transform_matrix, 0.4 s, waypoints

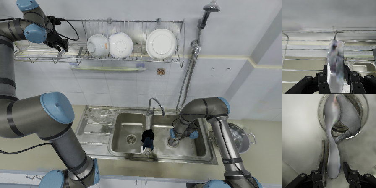R 567 -415 -176, 0 -1 -100, 68 73 -1, 46. L 671 493 679, 38 2 -93, 4 -100 0, 38. Camera -104 -39 1162, 67 4 -75, 5 -100 0
right matrix: -0.735 0.678 -0.003 0.567 0.678 0.735 -0.006 -0.415 -0.002 -0.006 -1.000 -0.176; gripper: 0.046
left matrix: 0.925 0.038 0.377 0.671 0.034 -0.999 0.018 0.493 0.377 -0.004 -0.926 0.679; gripper: 0.038

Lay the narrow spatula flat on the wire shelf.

right matrix: -0.734 0.680 -0.003 0.567 0.680 0.734 -0.007 -0.415 -0.003 -0.007 -1.000 -0.176; gripper: 0.006
left matrix: 0.925 0.037 0.379 0.671 0.033 -0.999 0.017 0.493 0.379 -0.003 -0.925 0.678; gripper: 0.052
